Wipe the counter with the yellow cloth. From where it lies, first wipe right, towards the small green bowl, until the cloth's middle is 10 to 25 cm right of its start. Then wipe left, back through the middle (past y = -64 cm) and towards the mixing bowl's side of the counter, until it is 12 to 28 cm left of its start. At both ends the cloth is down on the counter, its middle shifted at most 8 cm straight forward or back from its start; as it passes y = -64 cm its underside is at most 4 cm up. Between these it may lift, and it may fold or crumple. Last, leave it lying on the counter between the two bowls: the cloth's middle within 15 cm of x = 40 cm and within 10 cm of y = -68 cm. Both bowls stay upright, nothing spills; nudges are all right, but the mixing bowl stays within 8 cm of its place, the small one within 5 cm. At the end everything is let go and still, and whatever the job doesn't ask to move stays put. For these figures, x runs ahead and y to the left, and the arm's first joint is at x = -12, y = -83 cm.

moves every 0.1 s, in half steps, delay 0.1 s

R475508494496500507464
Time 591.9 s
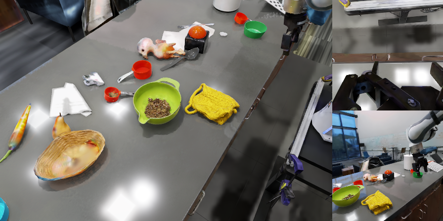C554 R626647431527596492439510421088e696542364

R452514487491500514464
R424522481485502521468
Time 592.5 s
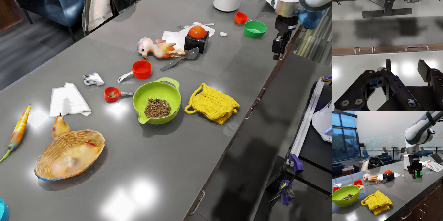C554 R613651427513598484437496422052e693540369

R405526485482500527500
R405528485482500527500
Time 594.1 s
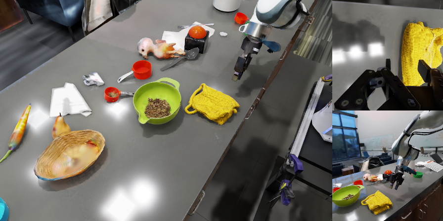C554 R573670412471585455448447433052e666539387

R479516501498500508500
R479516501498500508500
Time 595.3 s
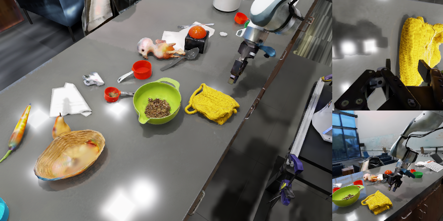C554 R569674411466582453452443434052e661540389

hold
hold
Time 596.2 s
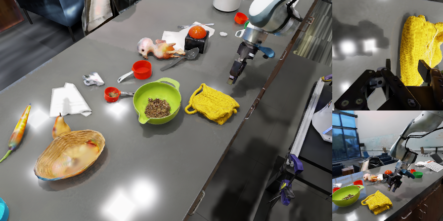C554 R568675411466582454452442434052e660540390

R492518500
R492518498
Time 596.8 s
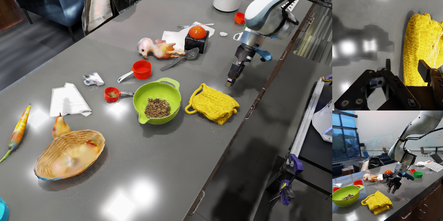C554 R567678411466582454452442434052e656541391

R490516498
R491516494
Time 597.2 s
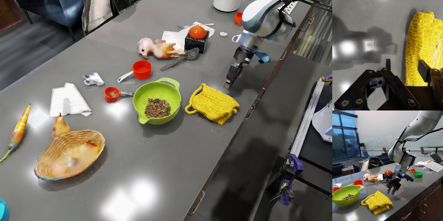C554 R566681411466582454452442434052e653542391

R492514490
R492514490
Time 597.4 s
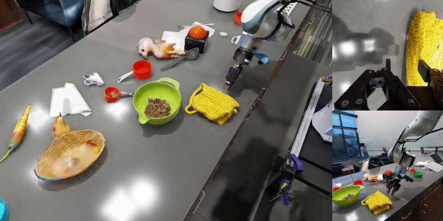C554 R566682410466582454452442434052e652542391

R492514490
R492514490
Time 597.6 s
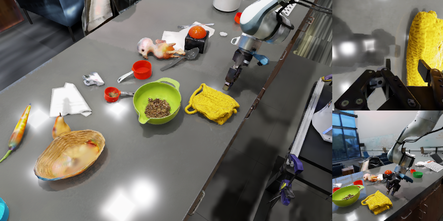C554 R565683410466582454452442434052e651542391

R492514490
R492514490
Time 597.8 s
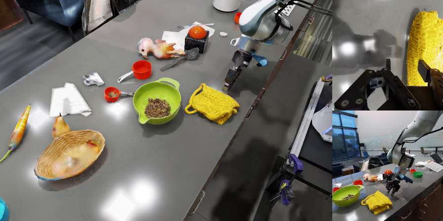C554 R565684409466582454452442434052e650543392

R492514490
R492514490
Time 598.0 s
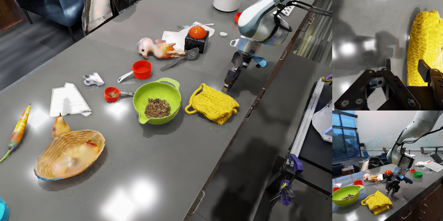C554 R564684409466582454452442434052e649543392

R492514490
R500500500
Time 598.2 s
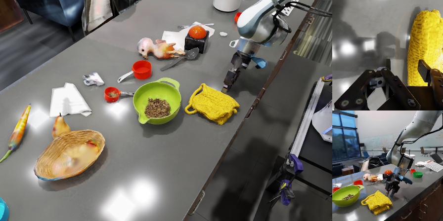C554 R564685408466582454452442434052e649543392

R500500500
hold
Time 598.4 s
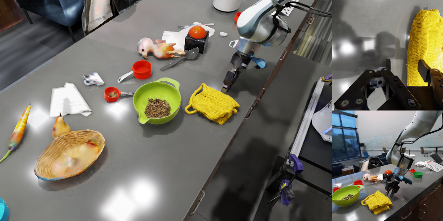C554 R563685408465582454452442434052e648543392

hold
R496502491
R490502481
R480502471
R474504461
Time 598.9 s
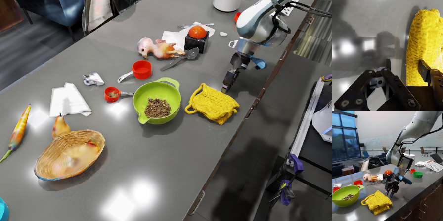C554 R563685407466582454453442434052e648543391

R478504468
R478504468
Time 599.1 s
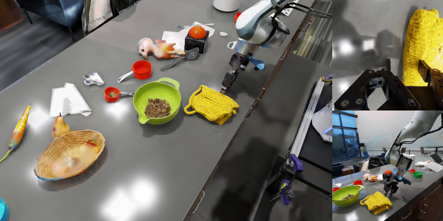C554 R561685405465582454454442433052e648543391

R482508469
R482508469499504496500
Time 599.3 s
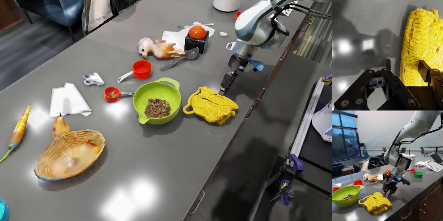C554 R559684403465581453454442433052e647543390

R487508477499506496500
R490506479499506496500
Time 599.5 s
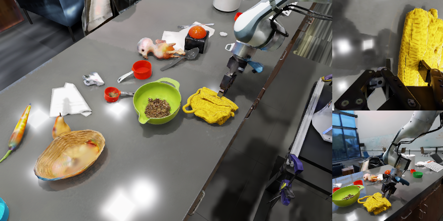C554 R558685402465581454454442433052e647544390

R490506479497506495500
R490504479497504495500
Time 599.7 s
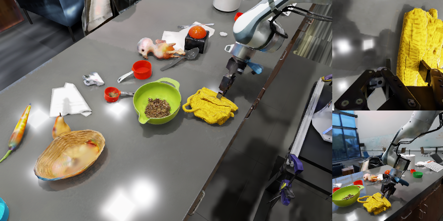C554 R557685400465582454454442433052e646544390

R488504479497504495500
R488504481
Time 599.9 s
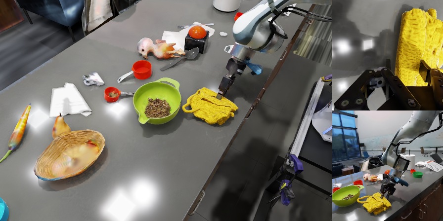C554 R557685399465581454454442433052e646544390

R490504481499504496500
R493504486499504496500
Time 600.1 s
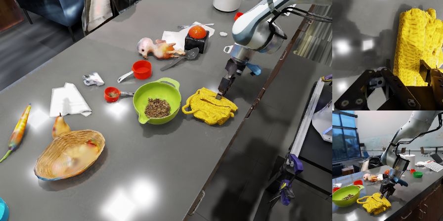C554 R556685399465581453454442433052e646544390

R494504488499506496500
R496504489498506498460
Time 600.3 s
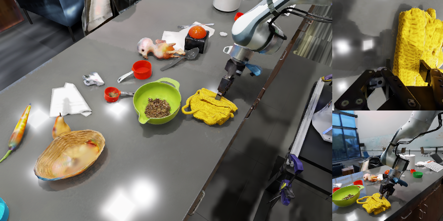C554 R556685398465581454454442433052e645544389

R498504491498504498460
R498502491499504496460
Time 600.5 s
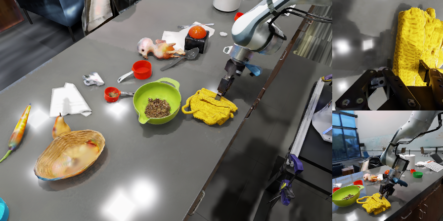C554 R555685398465581454454442433044e645544389

R501504494499504496460
R501502496498502498462
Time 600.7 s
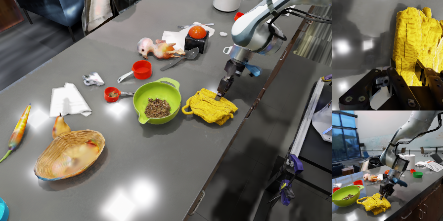C554 R555685398465581454453442434038e645544389

R503502497498500498462
R503502497498500498462
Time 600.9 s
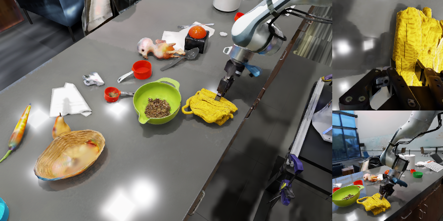C554 R555685397465582454452442434038e645544389

R503502497
R503502497
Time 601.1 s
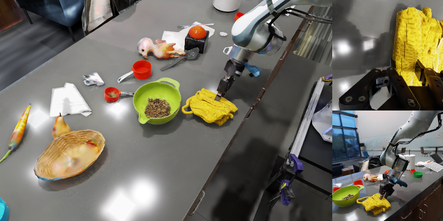C554 R555685397465582454452442434038e645544389

R503502497
R502502498
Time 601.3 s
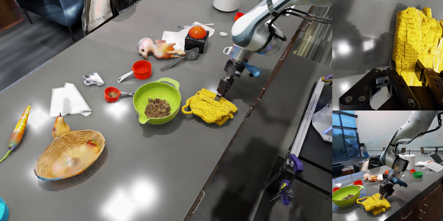C554 R555685397465582454451442435038e645544389

hold
hold
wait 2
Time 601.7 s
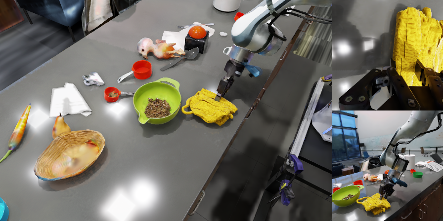C554 R555685397465582454451442434037e645544389

hold
hold
